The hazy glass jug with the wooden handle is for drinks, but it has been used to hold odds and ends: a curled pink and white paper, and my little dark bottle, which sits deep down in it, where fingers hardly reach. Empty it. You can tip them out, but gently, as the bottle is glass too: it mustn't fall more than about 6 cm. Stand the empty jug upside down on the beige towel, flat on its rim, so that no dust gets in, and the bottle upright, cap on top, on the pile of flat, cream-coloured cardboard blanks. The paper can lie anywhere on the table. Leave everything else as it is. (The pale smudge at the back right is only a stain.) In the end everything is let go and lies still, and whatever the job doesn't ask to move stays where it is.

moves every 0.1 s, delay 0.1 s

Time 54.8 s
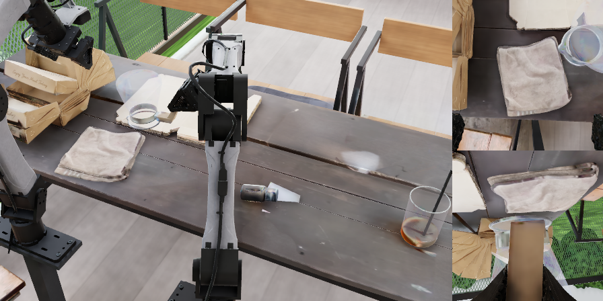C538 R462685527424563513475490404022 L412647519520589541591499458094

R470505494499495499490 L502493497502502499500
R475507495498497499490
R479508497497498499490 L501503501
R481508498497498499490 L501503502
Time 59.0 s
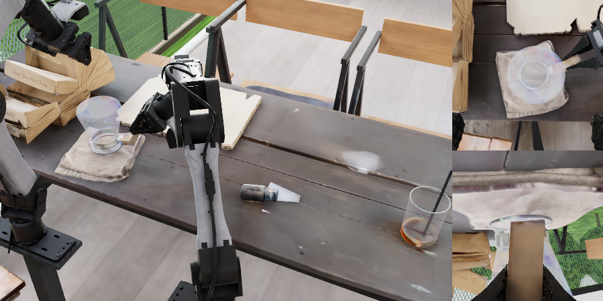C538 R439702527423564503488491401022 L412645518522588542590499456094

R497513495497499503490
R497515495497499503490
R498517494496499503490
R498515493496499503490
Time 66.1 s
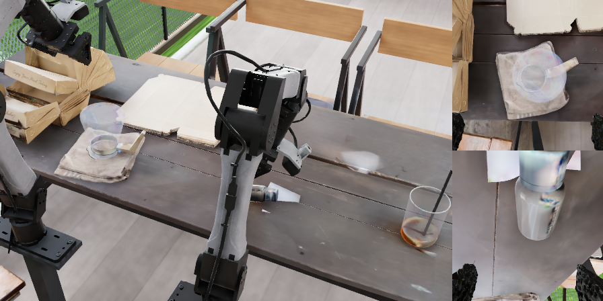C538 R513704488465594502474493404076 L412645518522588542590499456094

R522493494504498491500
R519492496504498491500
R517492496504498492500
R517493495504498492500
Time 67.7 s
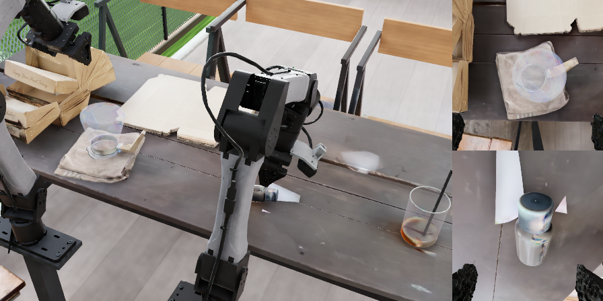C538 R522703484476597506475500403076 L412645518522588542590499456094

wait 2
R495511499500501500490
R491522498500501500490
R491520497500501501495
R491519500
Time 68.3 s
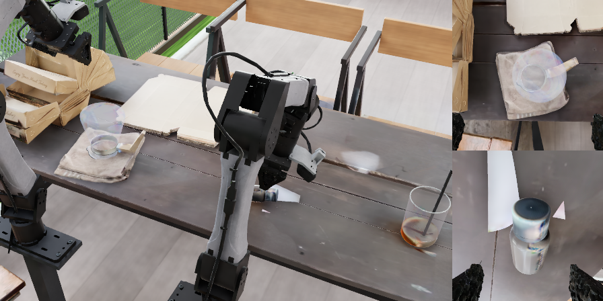C538 R521708482476597504475498403067 L412645518522588542590499456094

R492517506
R490519504
R491514504
R493512505
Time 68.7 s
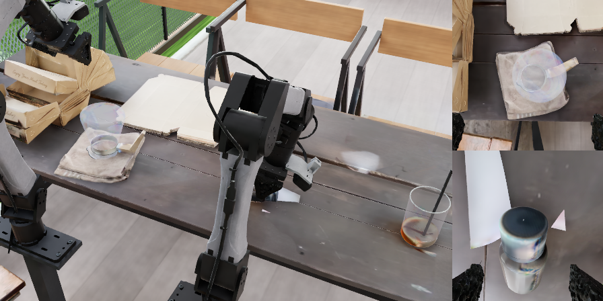C538 R520713482476597505476499403067 L412645518522588542590499456094

R493512505
R492513503
R491514501
R492514501498502502500
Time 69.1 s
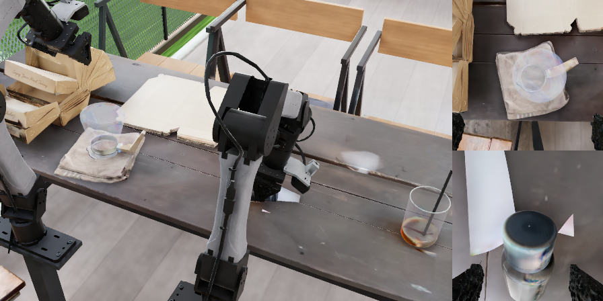C538 R519715483477597507476502403067 L412645518522588542590499456094

R492515501498502502500
R492516501498502502500
R492515499497502502500
R492514499497502502500
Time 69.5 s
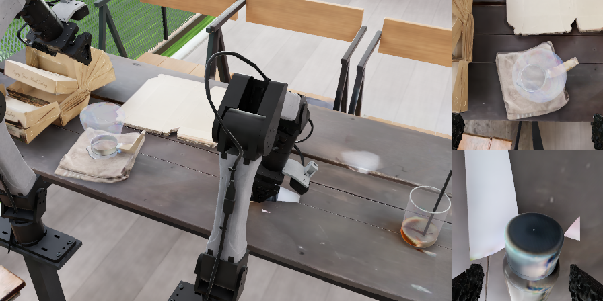C538 R519716484478597508476503403067 L412645518522588542590499456094

R493512499497502502500
R493512498496502503500
R493511497496502503500
R493511497496502503500
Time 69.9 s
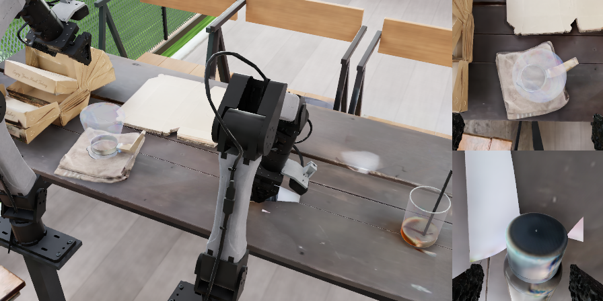C538 R518717484478597509476503403067 L412645518522588542590499456094

R494510497497502502500
R495507498498502502500
R498503499
hold
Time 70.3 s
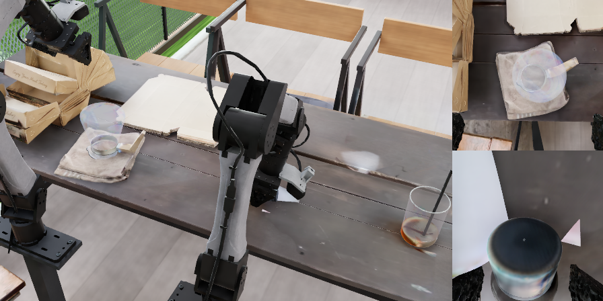C538 R517720483477597506474500403067 L412645518522588542590499456094

hold
hold
R499500500500500501460
R499500500500500501460
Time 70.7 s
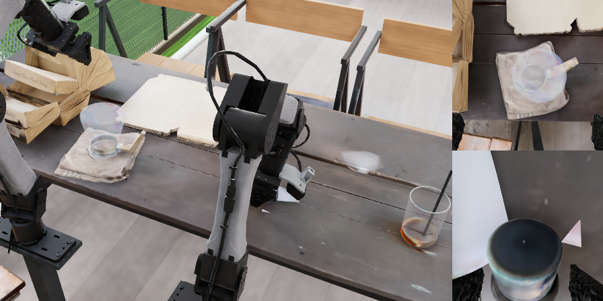C538 R517720483477597506474500403047 L412645518522588542590499456094

R499500500500500500460
R501501501500500500460
R501501501500500500460
R500501501500500500460
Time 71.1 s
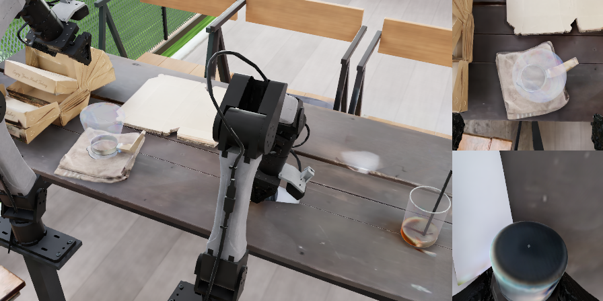C538 R517719483477597506474500403042 L412645518522588542590499456094

R500487501
R500473501
R500461504501498498490
R499451506502497497490
R495450510503494493490
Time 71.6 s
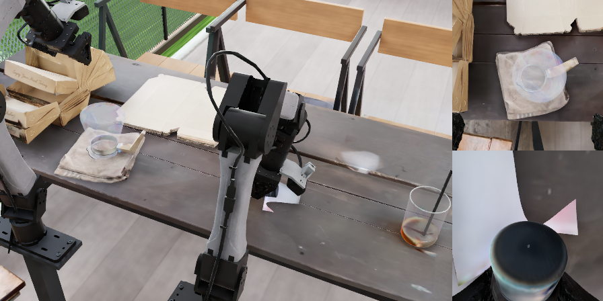C538 R517714486477597506474500403042 L412645518522588542590499456094

R492451512504492489490
R490454519507489485490
R492456523509488482490
R494459527510487479490
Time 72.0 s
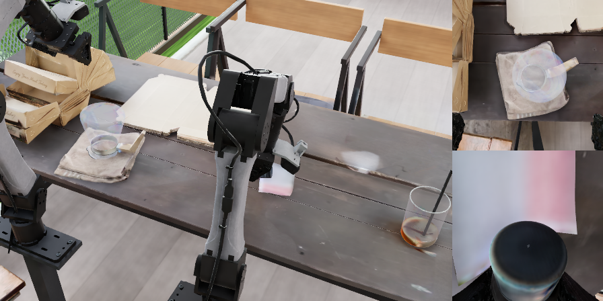C538 R512707493484598508486506401042 L412645518522588542590499456094

R497461530511487477490
R498463533512487476490
R500466536513486475490
R502470539514485475490
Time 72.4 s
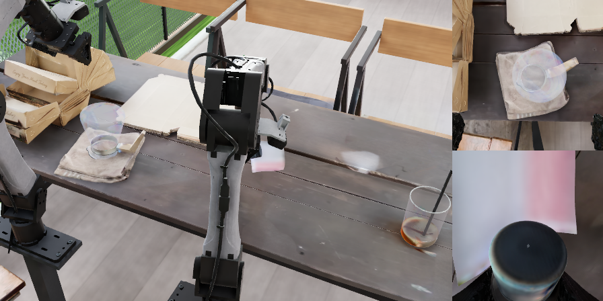C538 R507701501500599514501514401042 L412645518522588542590499456094

R503473542514485475490
R503477544514485474490
R502478546514484474490
R501478547515484474490
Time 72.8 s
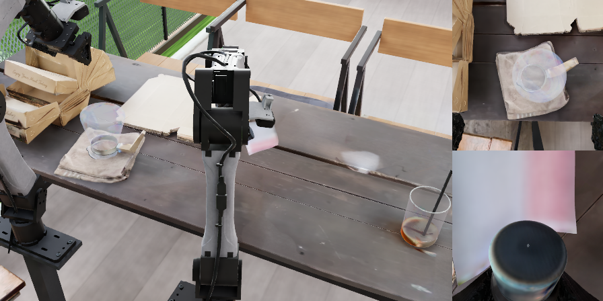C538 R504699509514596523518520404042 L412645518522588542590499456094

R501475549516484474490
R502474551517484474490
R501473552518484473490
R500473553518484473490
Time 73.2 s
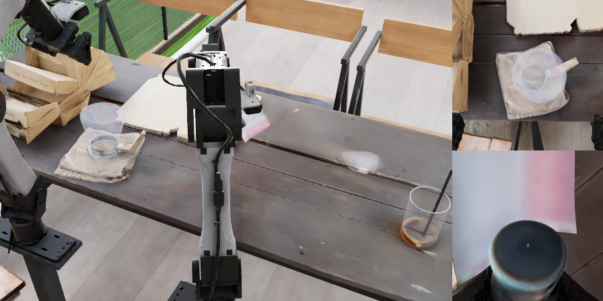C538 R500699521528589535541522411041 L412645518522588542590499456094

R499472554519484474490
R499471554519485474490
R498469555520485474490
R498469555520485474490
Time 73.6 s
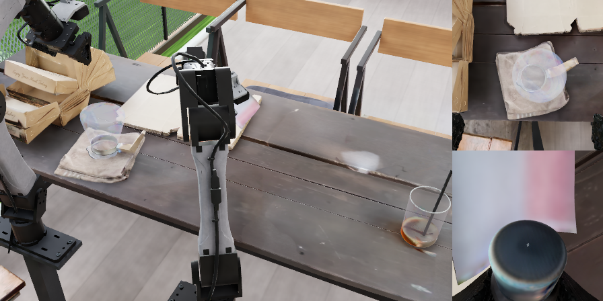C538 R496701532537579549560521422041 L412645518522588542590499456094

R496469555520485474490
R496469554520485474490
R495469553520486474490
R495468550520487475490
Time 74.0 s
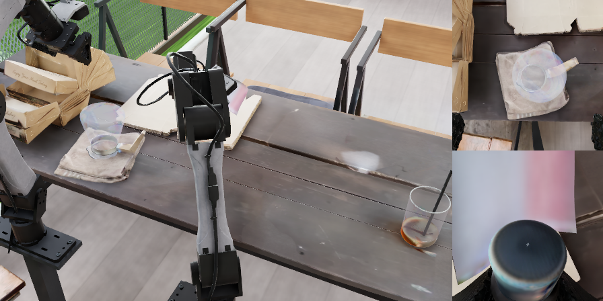C538 R493702544540566563576514437041 L412645518522588542590499456094

R495467545519489478490
R496465540518491481490
R499463530516494486490
R500462527516496488490
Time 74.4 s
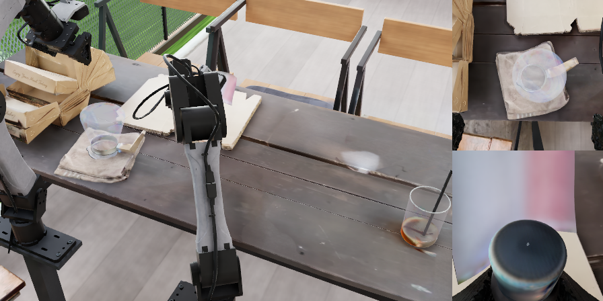C538 R491704553540556573585506448041 L412645518522588542590499456094

R500461526516497489490
R499464525515497489490
R499468523514498490490
R499466522514498491490
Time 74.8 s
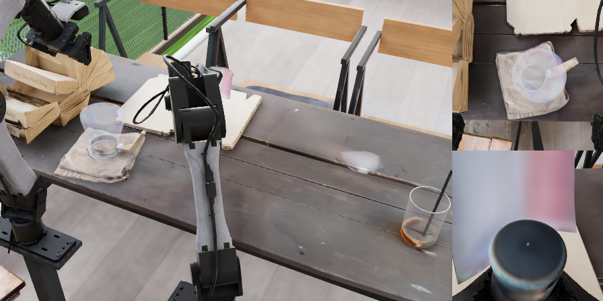C538 R490704556540550577588502453041 L412645518522588542590499456094

R499463522515498492490
R498461523515498492490
R499461521514499494490
R499462518513500495490
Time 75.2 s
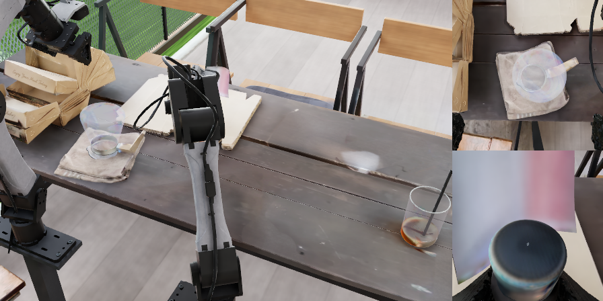C538 R490705559539546580590498457041 L412645518522588542590499456094

R500461515513501496490
R500461514513501497490
R500462514513502498490
R500463513512502498490
